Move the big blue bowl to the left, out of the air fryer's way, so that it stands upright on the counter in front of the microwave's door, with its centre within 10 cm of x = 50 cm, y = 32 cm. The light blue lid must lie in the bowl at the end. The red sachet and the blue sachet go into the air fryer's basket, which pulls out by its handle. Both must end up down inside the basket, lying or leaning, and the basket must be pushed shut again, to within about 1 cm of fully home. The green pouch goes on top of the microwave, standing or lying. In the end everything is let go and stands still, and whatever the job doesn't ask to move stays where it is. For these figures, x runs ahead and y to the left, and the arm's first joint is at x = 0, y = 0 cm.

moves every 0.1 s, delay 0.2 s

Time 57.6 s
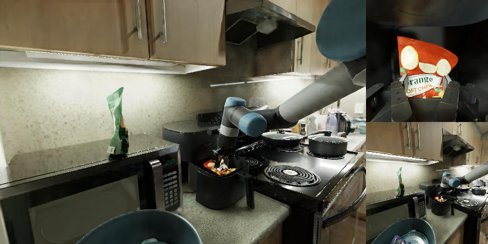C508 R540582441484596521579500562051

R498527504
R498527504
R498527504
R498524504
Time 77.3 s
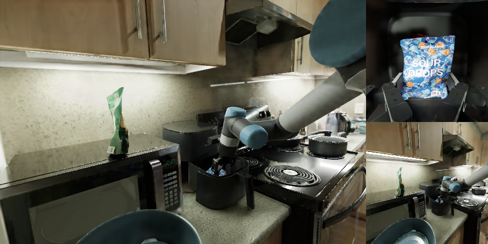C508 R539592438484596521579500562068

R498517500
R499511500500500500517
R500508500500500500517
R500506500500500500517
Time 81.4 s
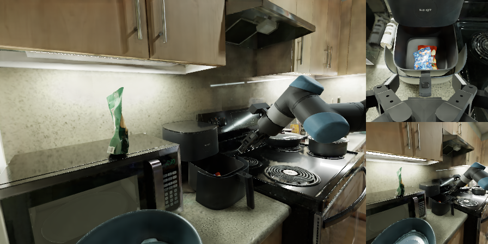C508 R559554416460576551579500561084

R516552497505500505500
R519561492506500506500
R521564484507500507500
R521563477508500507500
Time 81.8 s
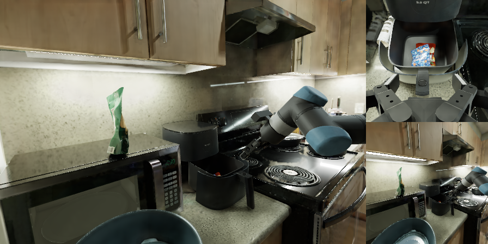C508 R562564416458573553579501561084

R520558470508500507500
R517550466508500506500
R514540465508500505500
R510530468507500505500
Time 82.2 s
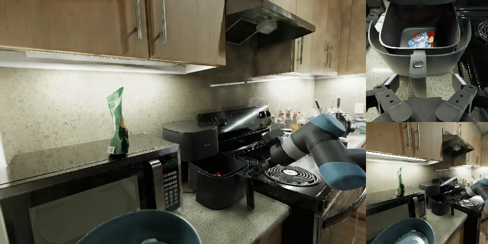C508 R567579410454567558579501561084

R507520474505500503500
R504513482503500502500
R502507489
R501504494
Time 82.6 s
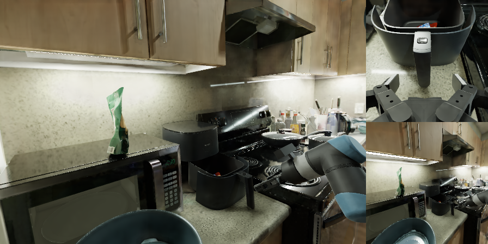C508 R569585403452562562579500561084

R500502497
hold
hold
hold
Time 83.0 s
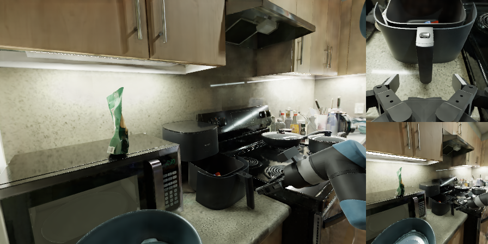C508 R569586402452562562579500561084

R499506502
R497511504
R495516507
R494519508
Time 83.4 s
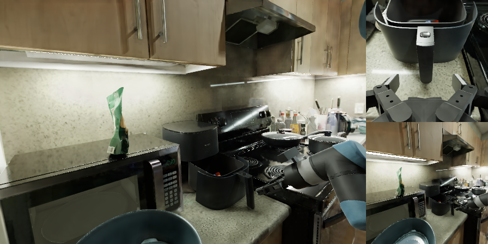C508 R569587402452562562579500561084

R493520509499499499500
R492521510
R492521510
R492520510
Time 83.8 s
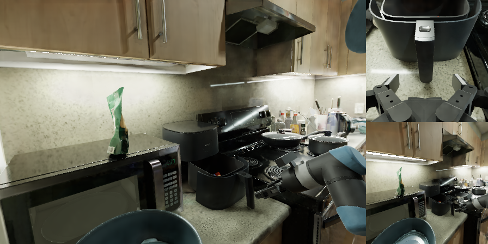C508 R568592404452562561579500562084

R491519511
R490518512
R489517513
R488517514
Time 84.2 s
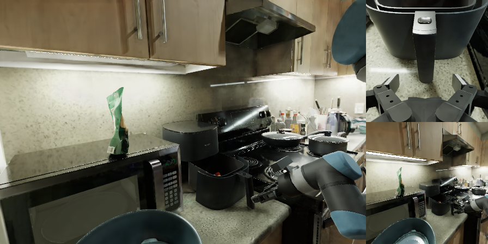C508 R566597406452563561578500562084

R488517515
R488516515
R489515514
R489514513
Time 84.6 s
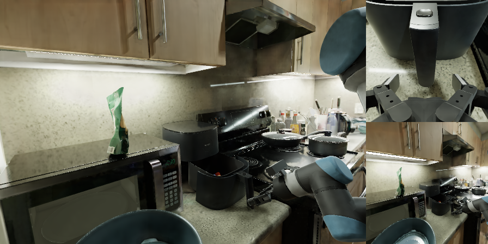C508 R564601409452563561578500562084

R491512511
R493509508
R495505506
R497503504500500499460
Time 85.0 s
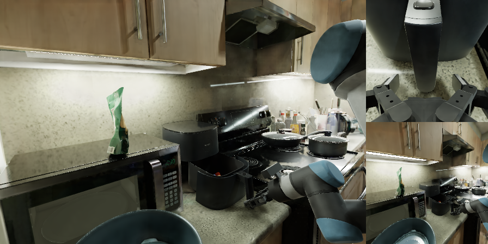C508 R562604412452563561578500562084

R498501503500500499460
R498500502500500500460
hold
R499500501499500500460
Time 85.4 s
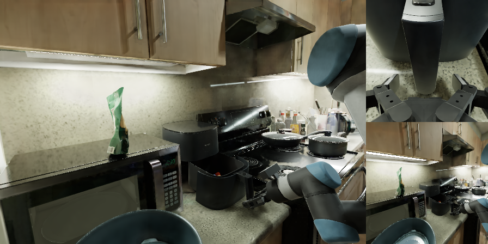C508 R561605413452563561578500562075

R499500501499500500460
R500500500500500500460
R500499500500500500460
R500498500500500500461
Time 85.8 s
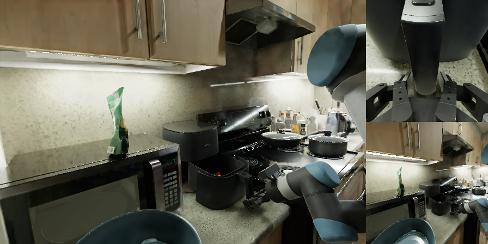C508 R561605413452564560578501562039

R500498500500500500470
R500499500500500500470
R500499500500500500470
hold
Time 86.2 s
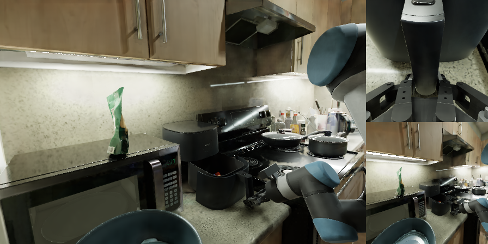C508 R561605413452564560578501562030

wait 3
R496484507496500496490
R491469513492500493490
R491470513492500493490
R493475511494500495490
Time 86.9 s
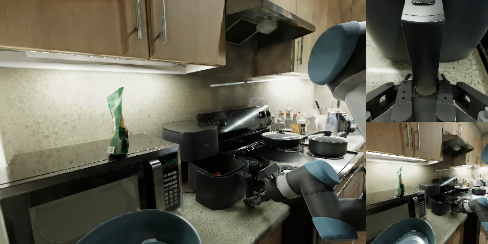C508 R560604413453565559578501562030

R495484506496500497490
R497491504
R498495502
R499498502
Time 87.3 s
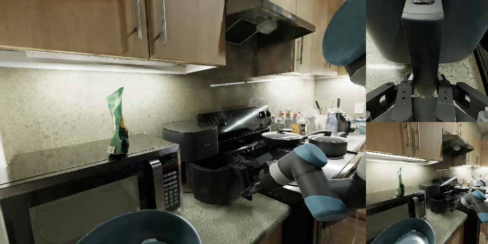C508 R559598416456570555579501562030

R500499502
R500500501
hold
hold
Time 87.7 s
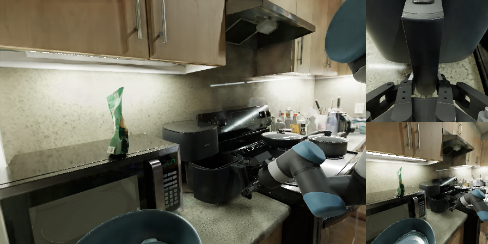C508 R559597416456571555579501562030

R499500501
R499500502
R498500503
R498500503
R498501503
R498501503
R498502503
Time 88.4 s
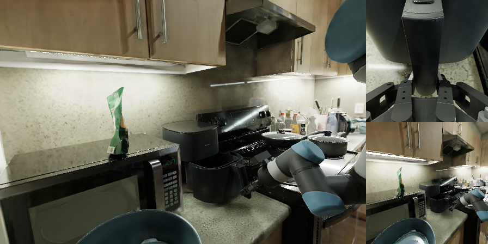C508 R558597417456571555579501562030

R498502503
R498503503
R498503503
R498503503
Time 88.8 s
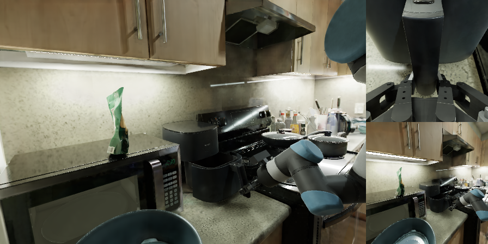C508 R558597417456571555579501562030

R498503503
R497503503
R497503503
R497503503
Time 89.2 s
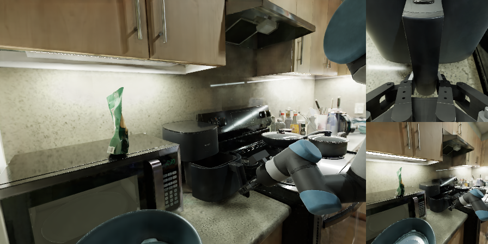C508 R557597418456571555579501562030

R498503503
R498503503
R498503503
R498503502
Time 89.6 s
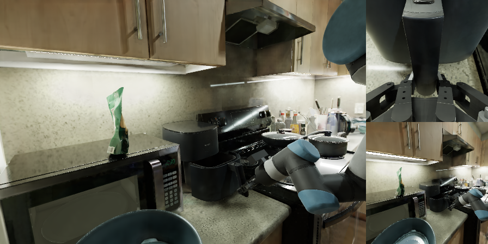C508 R556597419456571555579501562030

R499503501
R499503501
R500503500
R500503500
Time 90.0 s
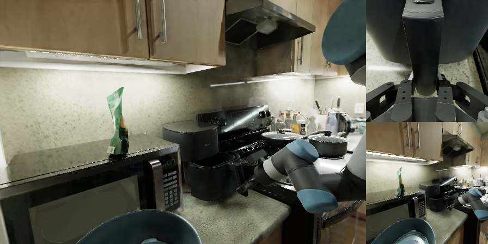C508 R556597420456571555579501562030

R500504500
R500504500
R500504500
R496503504
R493503509
R489503513
R487504516
R485504518
R485504519
R484504519
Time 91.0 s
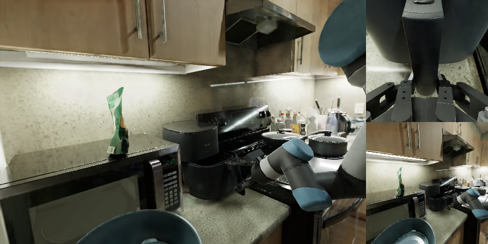C508 R553597423456571555579501562030

R487504516
R487504516
R487504516
R486504517
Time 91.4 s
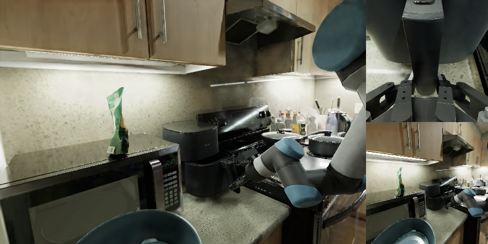C508 R550597427456571555579501562030

R485504518
R485504519
R485505519
R485505519
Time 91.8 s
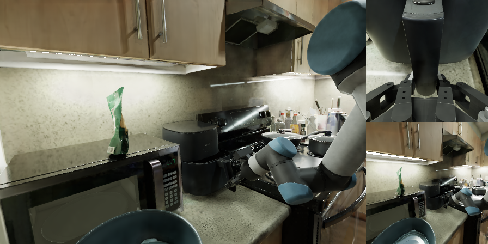C508 R546597431456571555579501562030

R487505516
R487505516
R487504516
R486504517
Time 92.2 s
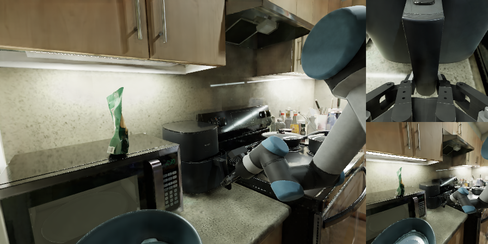C508 R543597436456571555579501562030

R485504518
R485504519
R484504520
R484504520
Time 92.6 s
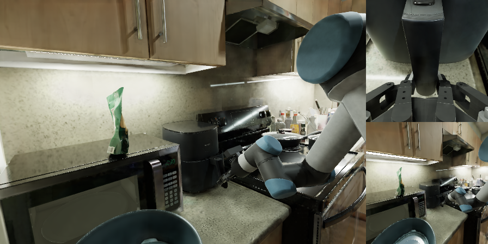C508 R540597440456571555579501562030

R487504517
R491503512
R494502508
R497502504501500500538
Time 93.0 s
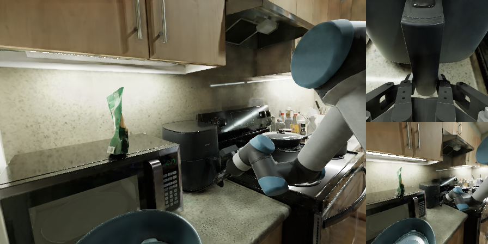C508 R536598444456571555579501562030

R498503503501500500538
R499503502501500500538
R500503501500500500538
R500503501500500500535
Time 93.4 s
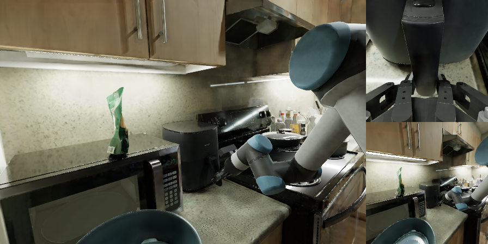C508 R535598445456571555579500562033

R501504500500500500520
R501504500500500500506
R501503499
R501502499
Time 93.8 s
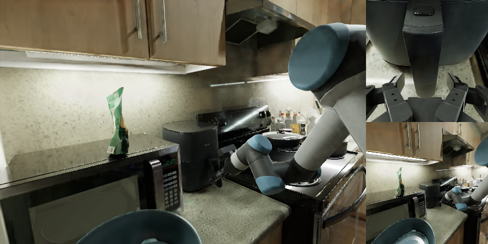C508 R535598445456570556579500562068

hold
hold
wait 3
R509484489501500501517
R517468479503500503517
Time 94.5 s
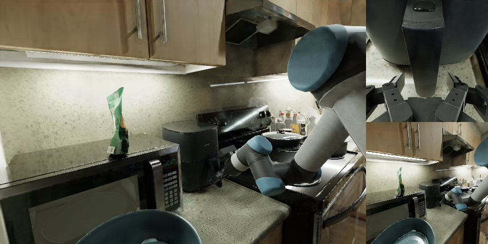C508 R535599445456570556579500562068

R525453469505500504517
R530442462507500506517
R524453469506500505508
R517466478505500503500
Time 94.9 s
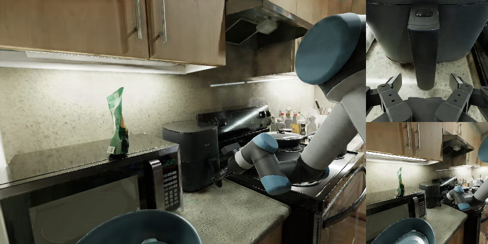C508 R540591440454568557579501562085

R510479488503500502500
R505488494
R502493498
R501495499
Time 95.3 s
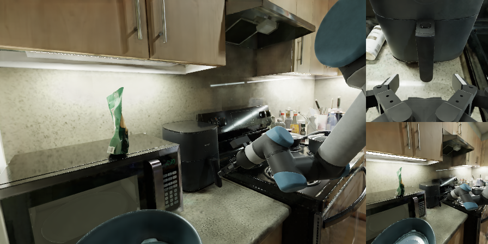C508 R544584435452565559579501562085

R500497500
R500498501
hold
hold
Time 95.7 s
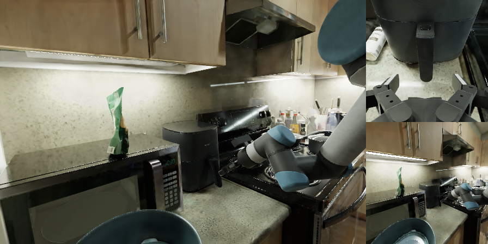C508 R544583434452564560578501562085

hold
hold
hold
hold
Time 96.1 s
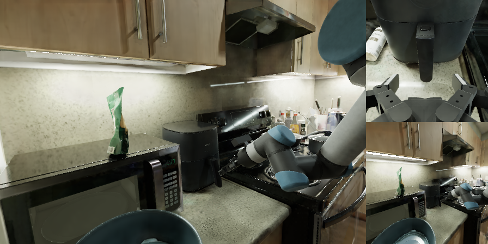C508 R544583434452564560579501562085

hold
hold
hold
hold
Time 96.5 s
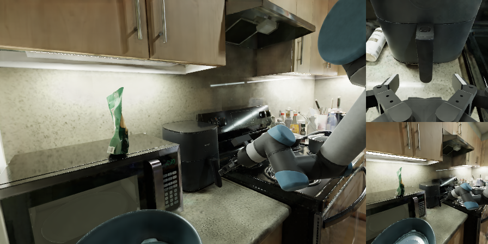C508 R544582435452564560579500562085

hold
hold
hold
hold
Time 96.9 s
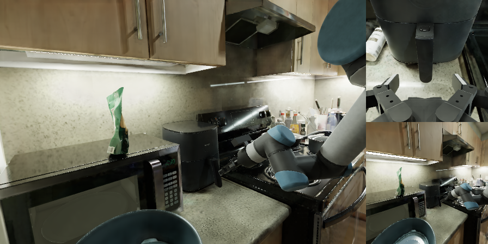C508 R544583435452564560579501562085

done
